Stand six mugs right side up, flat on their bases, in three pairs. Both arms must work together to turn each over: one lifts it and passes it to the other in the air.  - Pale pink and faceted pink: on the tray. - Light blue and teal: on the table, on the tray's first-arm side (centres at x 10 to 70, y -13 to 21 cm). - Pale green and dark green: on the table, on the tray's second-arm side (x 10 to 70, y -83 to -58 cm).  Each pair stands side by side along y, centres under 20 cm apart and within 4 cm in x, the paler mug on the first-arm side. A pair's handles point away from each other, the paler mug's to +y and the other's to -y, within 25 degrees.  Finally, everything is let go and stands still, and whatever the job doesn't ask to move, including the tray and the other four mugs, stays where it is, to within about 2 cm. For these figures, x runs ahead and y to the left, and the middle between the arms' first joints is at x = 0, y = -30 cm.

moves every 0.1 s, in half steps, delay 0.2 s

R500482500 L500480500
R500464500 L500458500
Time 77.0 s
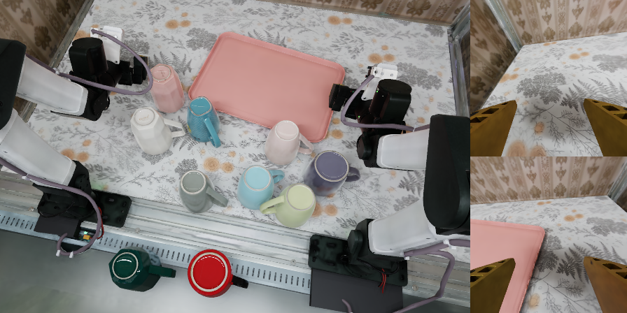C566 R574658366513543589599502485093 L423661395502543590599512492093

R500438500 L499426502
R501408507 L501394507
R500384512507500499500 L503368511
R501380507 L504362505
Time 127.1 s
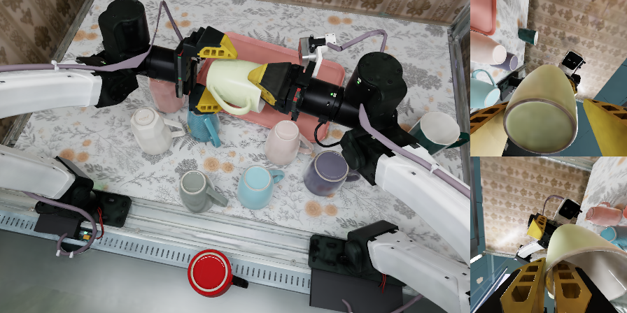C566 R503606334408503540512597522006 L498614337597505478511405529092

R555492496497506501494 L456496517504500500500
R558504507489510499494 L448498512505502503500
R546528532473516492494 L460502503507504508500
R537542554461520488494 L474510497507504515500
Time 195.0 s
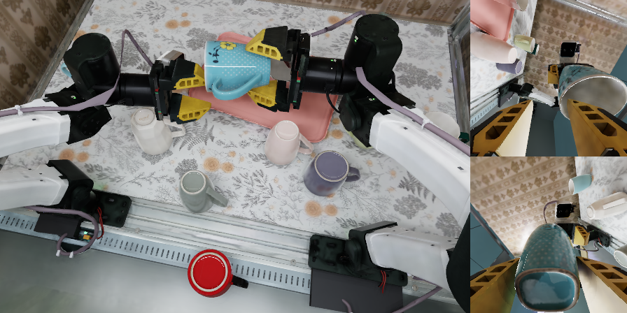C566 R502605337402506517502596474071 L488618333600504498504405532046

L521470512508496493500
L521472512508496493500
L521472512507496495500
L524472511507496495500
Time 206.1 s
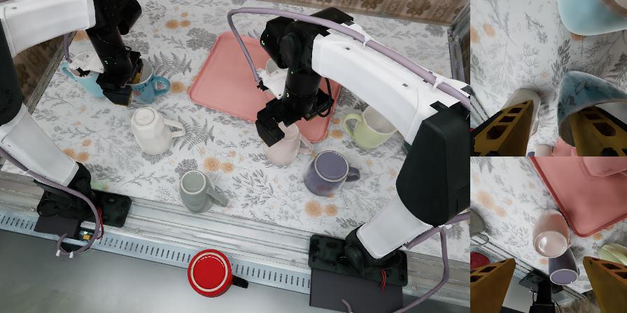C566 R527647331502600497581500559092 L435660361498600495518505598045

R490544522511500506500 L507458520508500498500
R489540524511500506500 L509442521509500496500
R489534524511500506500 L508432518508500498500
R488530521509500505500 L507432513506500497500
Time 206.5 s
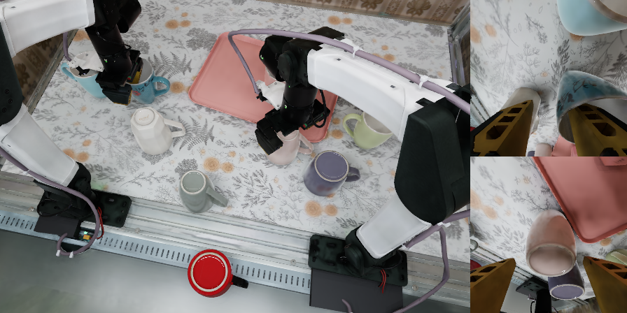C566 R528656331503600497581500559092 L435658362498600495518505598045

R489522519509500505500 L504440509506500497500
R492518519507500504500 L503446506506500497500
R493514517507500504500 L503450506506500497500
R494512515507500504500 L506450510508500498500
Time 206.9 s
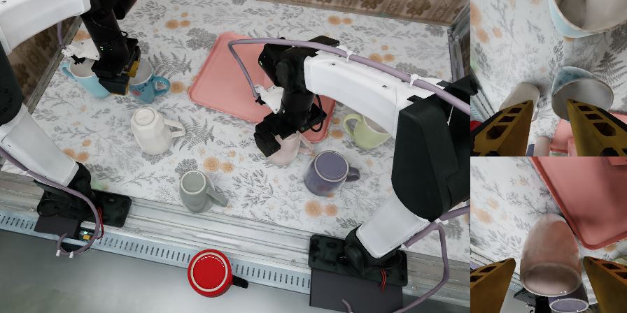C566 R527660332502600498581499559092 L435652363498600495518505598045

R495512513505500503500 L506452510509500496500
R495510513505500503500 L506456510509500496500
R495510513505500503500 L506458510509500496500
R493510512505500503500 L505456512509500496500
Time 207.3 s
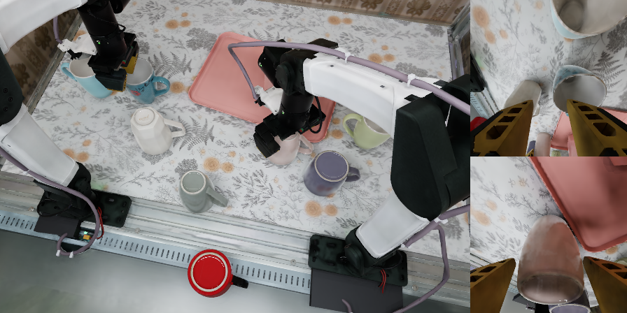C566 R527661332502600499581499559092 L435648363498600494518506598045

R494510511505500503500 L507460513511500497500
R496508511505500503500 L507466513509500496500
R496506511505500503500 L506472510509500496500
R496506511505500503500 L507474513509500496500
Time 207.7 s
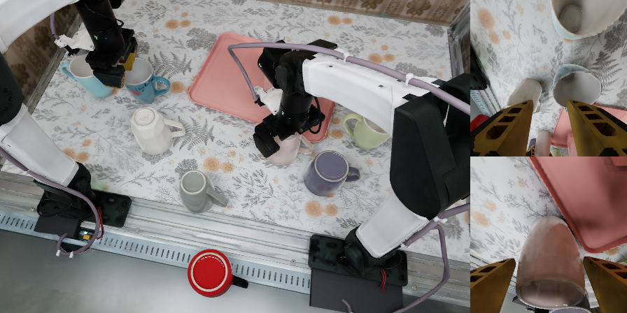C566 R527662332502600499581499559092 L435645363498600494518506598045

R496504511505500503500 L507476513512500495500
R495504509 L507476513512500495500
R496502507 L507478513509500496500
R498502504 L506480510509500496500
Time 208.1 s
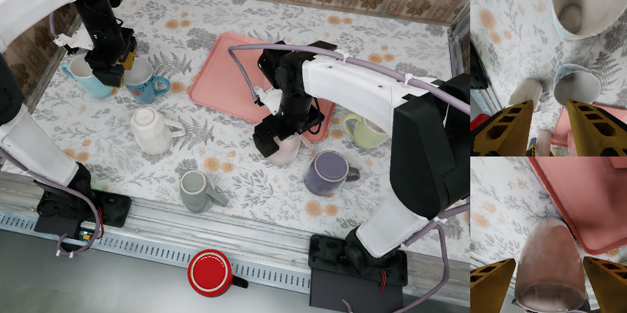C566 R527663333501600500581499559092 L435645363498600494518506598045

L503486506506500497500
L503494499
hold
hold
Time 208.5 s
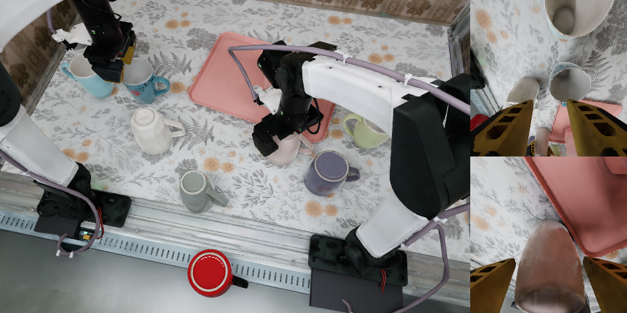C566 R526663333500600501581499559092 L436642364499600498518502598045

hold
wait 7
R500500500500500500460 L514498496501510489500
R500500500500500500460 L530492491502522476500
R500500500500500500460 L542486486505532466500
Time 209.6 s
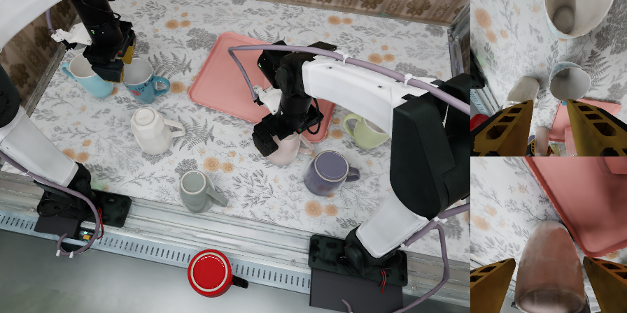C566 R526663333500600501581499559083 L436642364500600499518501598045

R500500500500500500460 L550484484508540461500
R500478500500500500460 L552482485511542458500
R500458500500500500460 L553482490514542458500
R498428499 L554482493517542457500
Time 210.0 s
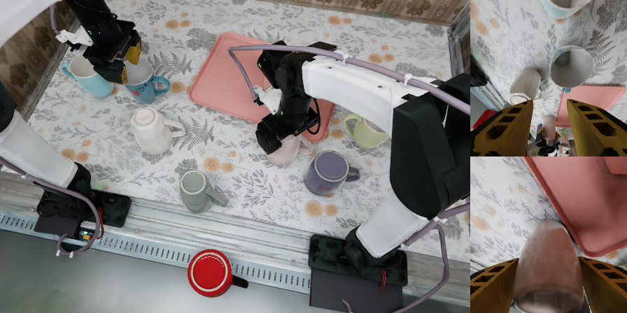C566 R526663333501600501581499559074 L441639361514599498531497595045

R497400501 L555480496519542456500
R498410504 L541486500516530466500
R498406499504506509490 L538486500518528467500
R499398490503508515490 L540484501520528468500
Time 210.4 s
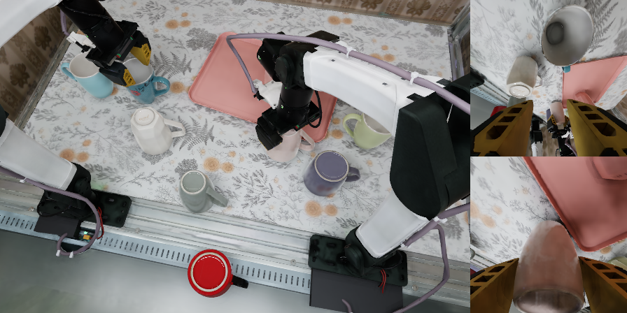C566 R526658334501600500581499559074 L447636359530595499544487589045

R494394490504510518490 L536484501519526469500
R484394496510516533490 L542478502524528465500
R479404493508522543490 L546476500527532460500
R474414490506526551490 L549474497531534455500
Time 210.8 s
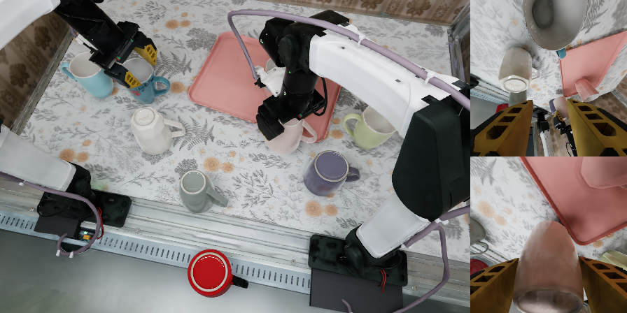C566 R526650335500600500581500558074 L451634357542591499552477582045

R468416492506528556490 L551470498534536455500
R460418494507528558490 L553466499538534452500
R456422497507528563490 L554464502540534451500
R453424499506526565490 L552464501540532451500
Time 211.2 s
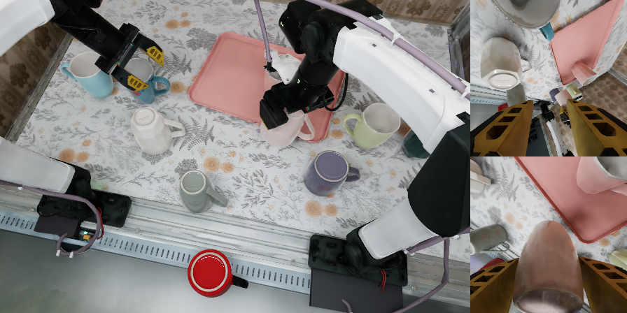C566 R524641335483599503586513550074 L457632354556583500557461573045

R451422505507526566490 L552462501543532451500
R447418510508524568490 L551460503546530450500
R446414511508524568490 L550458500548530449500
R444410511507522570490 L549456502552528451500
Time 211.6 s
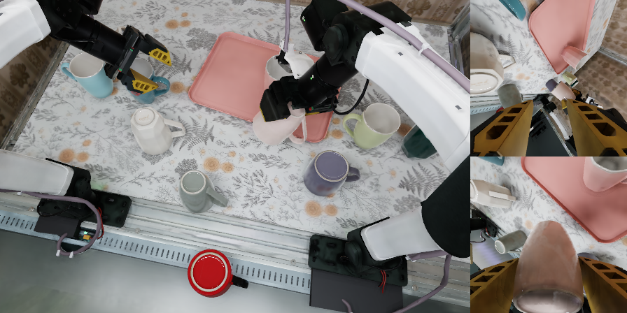C566 R521636333461592505587535535074 L463629351573568502555440557045

R443406512508522573490 L547454501555528450500
R445402513508520573490 L546452500555526450500
R445398513507518575490 L545450497557526449500
R446394516507514575490 L544448494559524450500
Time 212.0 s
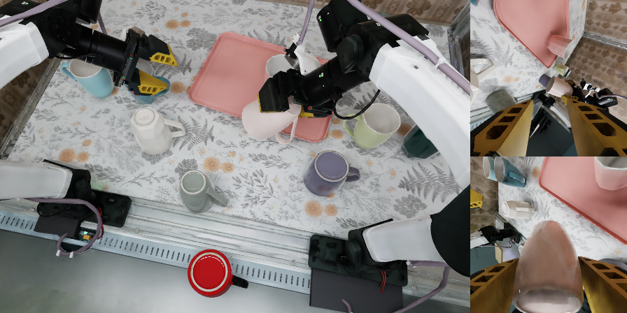C566 R517632333442581509580556522074 L467626350585553505546422541045

R447392514509512576490 L541446495560520448500
R448388512509510576490 L540442494560518448500
R449382511508510577490 L535438494560516448500
R450376512510506578490 L532434495559514450500
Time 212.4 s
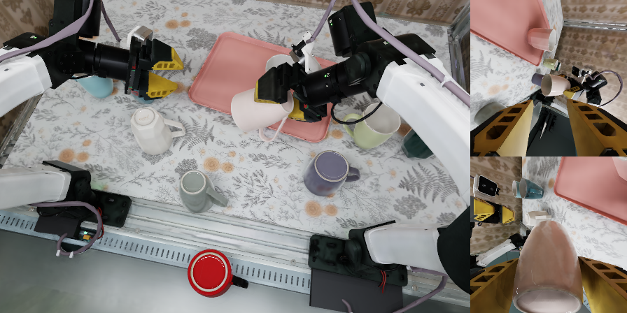C566 R512628334425565514566575508074 L472625348594535506533408521045

R453372511511504576490 L527432492561512451500
R456370510513502576490 L525430488560508453500
R459368507516498570490 L522432485558506456500
R468372501521494557490 L517436489549506465500
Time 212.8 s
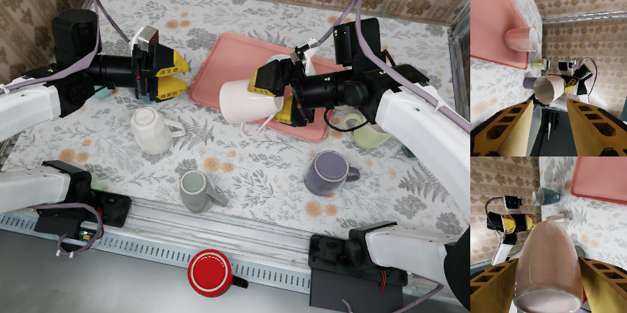C566 R507625336412544519544590495074 L476623347598516508516401502045

R470372497525492550490 L517446493537502474500
R474376490528490545490 L517458498528500481500
R475386484527488542490 L519472494522500485500
R482396483527488533490 L513484500516498488500
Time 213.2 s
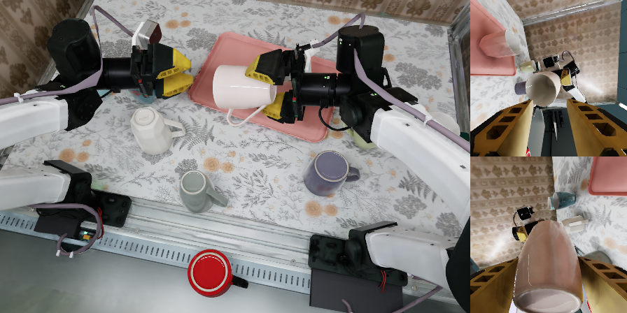C566 R504620339407527524524596488074 L479617345600502506502401486045

R484400484528488531490 L512488502514496492500
R485404482529488530490 L515488501514494492500
R483412481527490530490 L518488501513496493500
R485420482526490523490 L514488503513496493500
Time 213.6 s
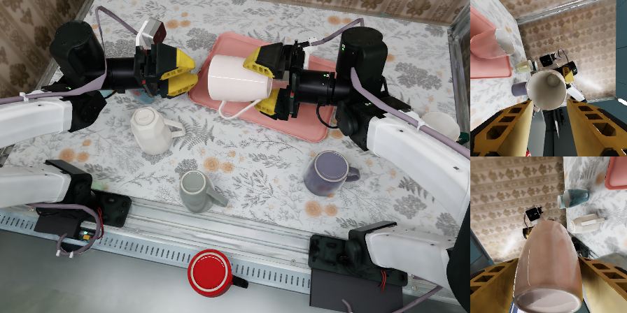C566 R502615339405516525513598487074 L481616344600499504500401483045

R488426484526490519490 L508488507511494492500
R493432487526490514490 L504486509513494493500
R495436488527490513490 L503486506514496492500
R496440486526492512490 L503486506514496492500
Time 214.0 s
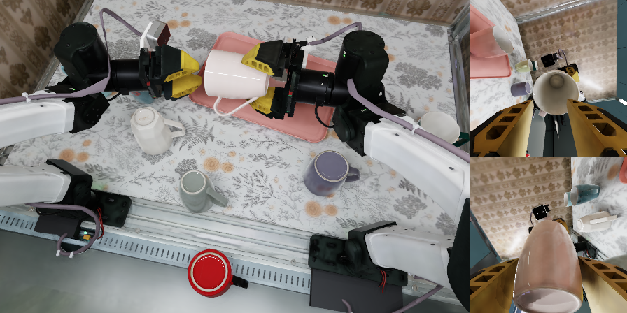C566 R501613339404510525507599487074 L483616343600499505500401483045

R496442486526492510490 L502486505513496493500
R495444488526494510490 L501486503511496492500
R497450489525494509490 L500486500510498494500
R498454492521496507490 L501490498509500496500
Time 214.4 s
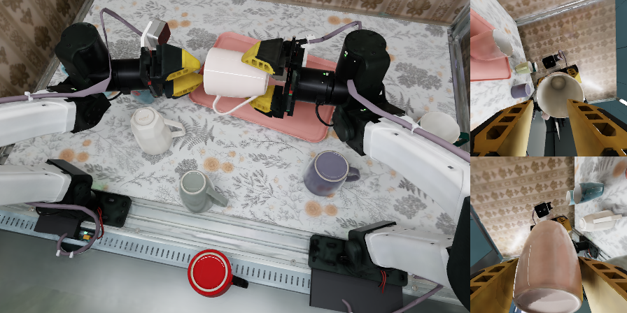C566 R501611338403508523506599488074 L483616344600498506499402482045

R500464496518498505490 L500492500506500497500
R501472498511500504490
R500478500508502502490
R501484503
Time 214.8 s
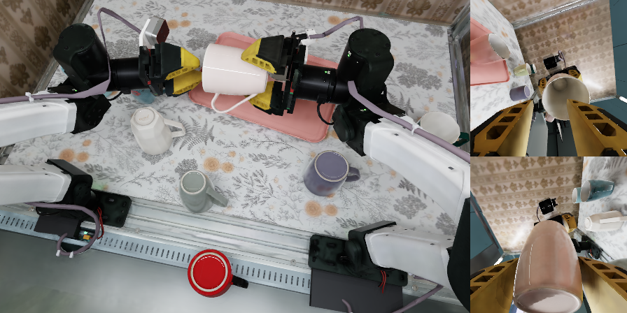C566 R500607337402504521503600495074 L483614344600495506497403477045

R500492504
R500500504 L500504500
R500506504
R500508504
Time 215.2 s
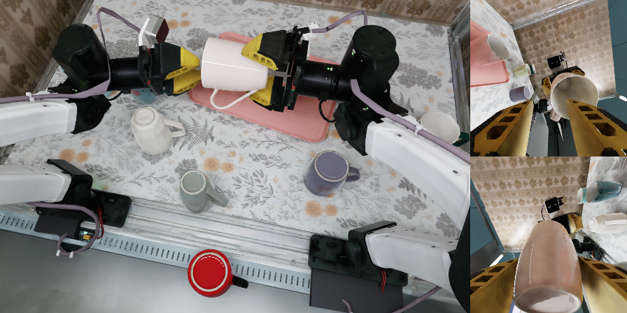C566 R500604337402502520502600499074 L483614344600495506496403477045

R501508503
R501508503
R501508503
R501508503
R501508503
R501506503
R501506503
R501504503
hold
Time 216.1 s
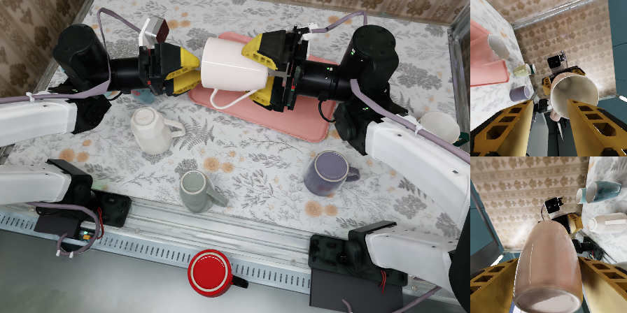C566 R500605337402502521502600498074 L483614344600495506497403477045

hold
hold
L517498498
L531496497
L530494498
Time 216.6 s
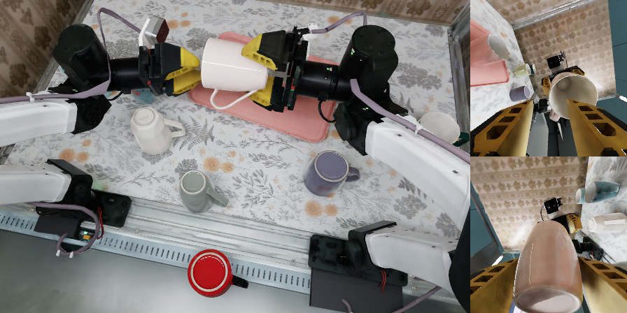C566 R500605337402503521502600498074 L483614344600495506497403477045

L529488505
L527480508504494497500
L527476508504496497500
L526472510506496497500
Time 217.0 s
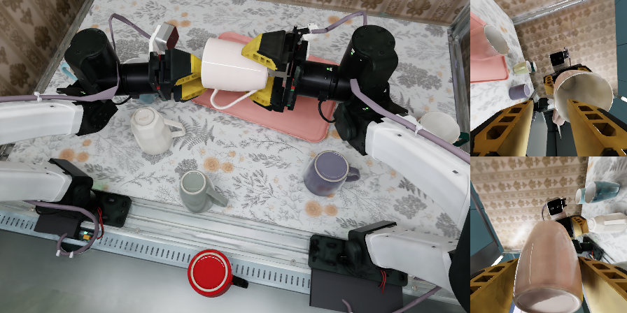C566 R500605337402503521502600498074 L487617342600497505498402479045

L524472511506496497500
L525474509506496497500
L519474508506496497500
L518474510506496497500
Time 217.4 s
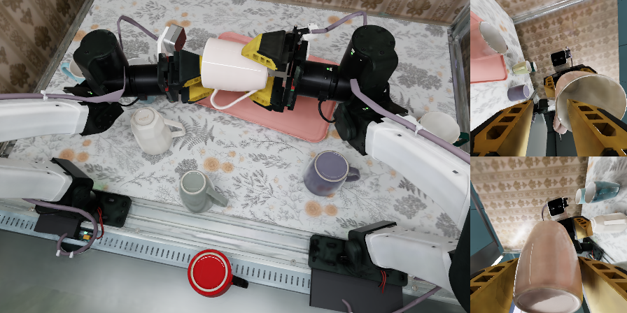C566 R500605337402503521502600498074 L491617341600497505498402480045

L519472511506498497500
L523472508506498497500
L519472508506498497500
L511474508505498496500
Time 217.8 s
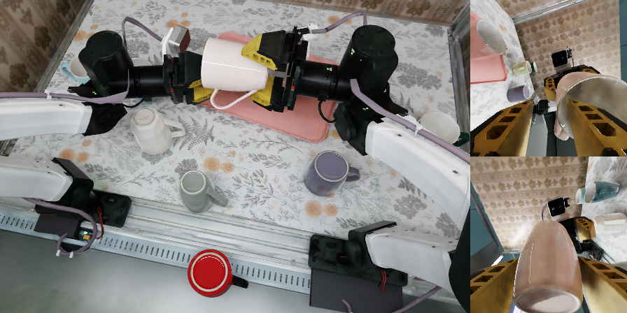C566 R500605337402503521502600498074 L493617341600498505499402480045

L506474510505498496500
L506474510505498496500
L507472508505498496500
L507472508505498496500
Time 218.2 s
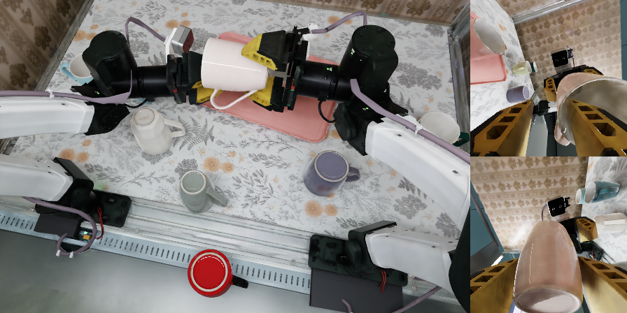C566 R500605337402503521502600498074 L494617341600498505499402480045

L505478507505498496500
L503488504
hold
hold
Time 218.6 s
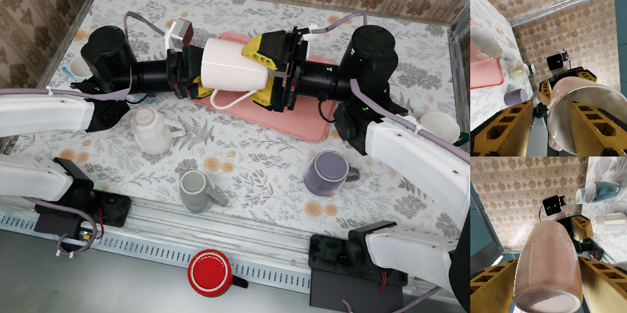C566 R500605337402503521502600498074 L495614342600496507497403478045

L501498498500502500460
L501498498500502500460
L501498498500500500476
L501502498499500502493
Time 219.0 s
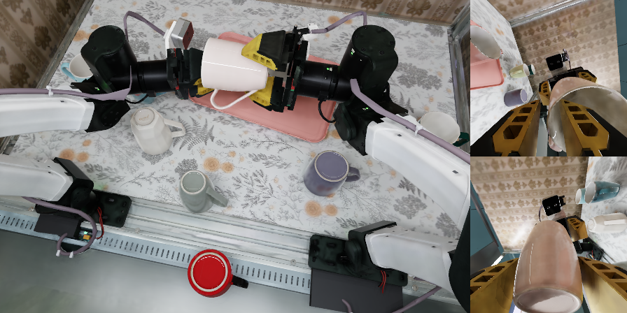C566 R500605337402503521502600498074 L495614342600496507497403478024

L500502500497500501494
L500502500497500501494
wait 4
R498502499502500501516
R498502499502500501516
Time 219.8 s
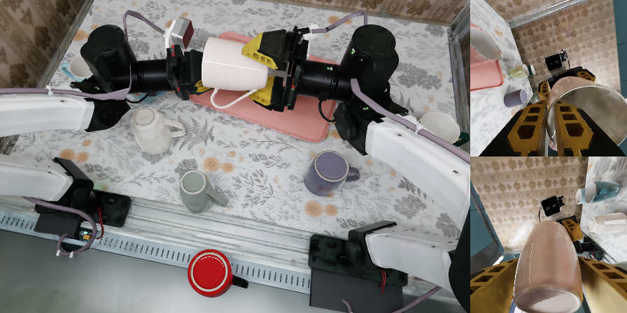C566 R500605337402502521502600497074 L495614342600495507497403476007

R498502499502500501515
R498504499 L498492499
L499490497505502496494
L499490497505502496494
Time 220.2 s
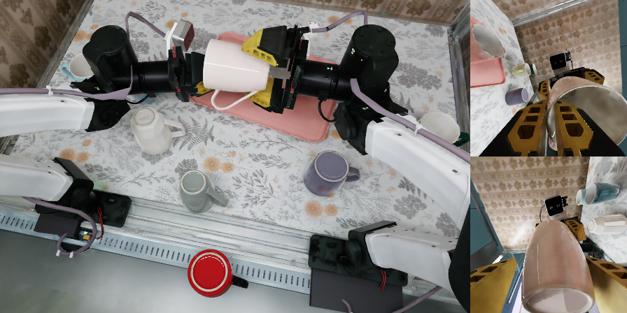C566 R500605337402502521502600499088 L495615343600498507499402479007

L499490497505502496494
L499490497505502496494
R510504494 L480490503505500496494
R522506494 L459492507
R530506491 L446500516511500506494
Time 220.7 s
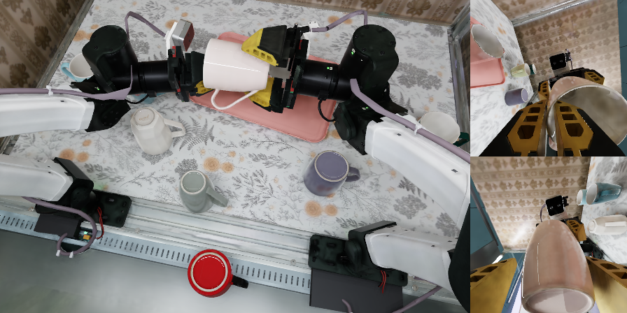C566 R500604337402502521502600500089 L495615343600497507499402479007

R535508490 L439506524515500515494
R535510485492498498500 L456512522524504527494
R535510482492496498500 L476516523531508535494
R530510482492496498500 L490512526537510541494
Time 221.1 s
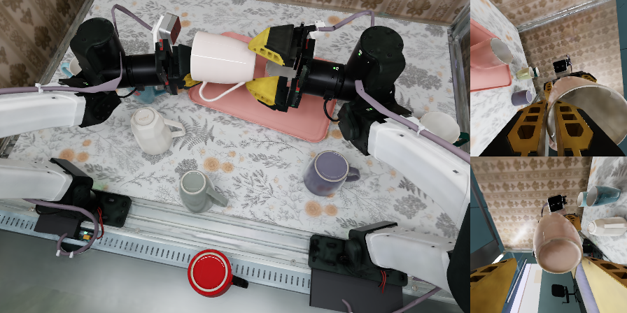C566 R503604338403500522501600502089 L488616348599501510503403478007

R528512481490496497500 L493518530541510543494
R526514482490498497500 L493534533536512547494
R525514484489498499500 L492548536531510551494
R524518486488498498500 L489550537530510553494
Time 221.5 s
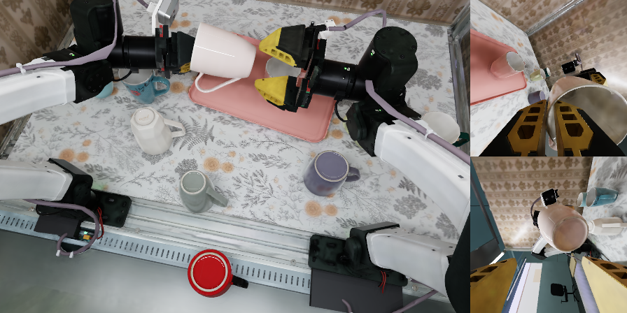C566 R507603337402500522501600504089 L487616354598516510519410461007

R524518486486498497500 L487544536531512551494
R518516487488498498500 L490538535531514551494
R514516487488498498500 L491538534530516550494
R508518489485498499500 L493536530528520549494
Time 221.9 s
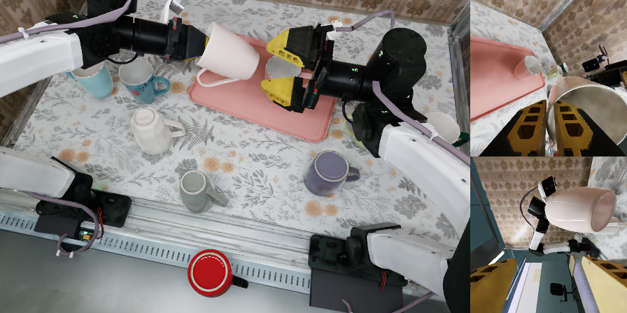C566 R510603336402500522501600504089 L488621361592538510538423448007

R509518491485500499500 L495536527525522550494
R509518491485500499500 L499534522523526549494
R509518491486500497500 L501534519521526550494
R508516493488500498500 L501534519519528549494
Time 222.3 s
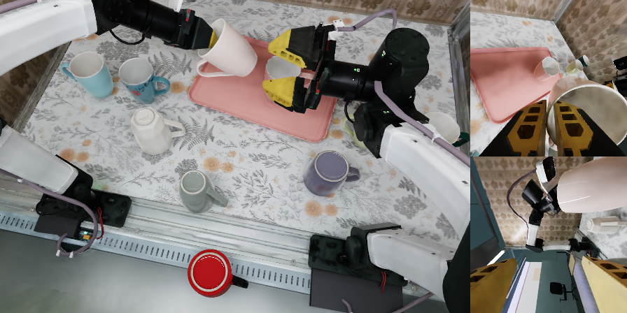C566 R510603336402500521501600505089 L488625370581558513551443436007

R505514496488500498500 L501534519518528551494
R501514498489500499500 L501536519516530550494
R500512500494500499500 L499536518513530551494
R500506500 L499540518511532551494
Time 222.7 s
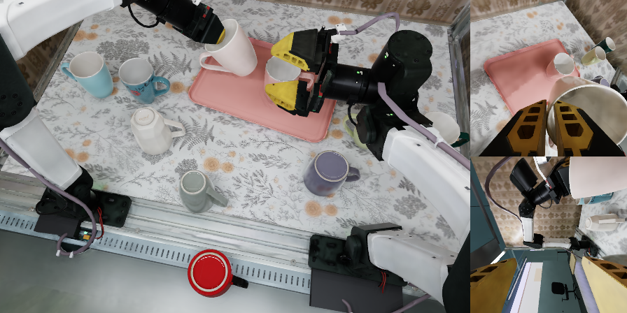C566 R511604335402501521501600501089 L491629377567573513554464424007

L498540517508532552494
L497544514505532553494
L494546511503534554494
L491556504499532552494
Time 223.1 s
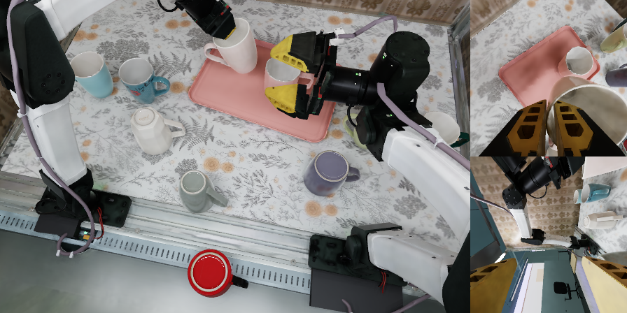C566 R511605335402502521502600498089 L495632385551585514550484415007

L488568500497530551494
L479580488492524544494
L473584483490518535494
L471576477488512526494
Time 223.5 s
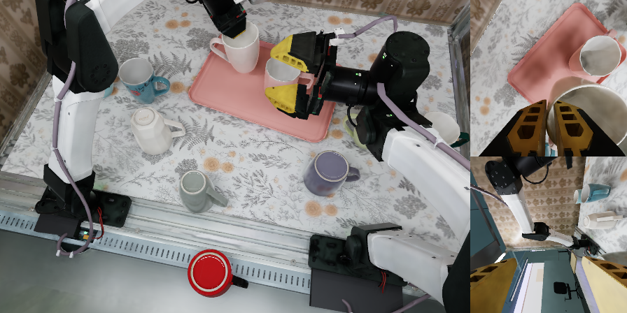C566 R511605335402502521502600498089 L499639391534593514540499408007

L473570478490510518494
L478560479491508513494
L485552482492506510494
L489538487494506506494
